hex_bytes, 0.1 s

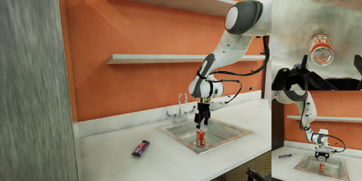R 418 379 872, -4 100 5, -81 0 -59, 84. Camera 519, -1 13 99, 100 5 0

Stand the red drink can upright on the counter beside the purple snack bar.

7FC80E7F6800800800000
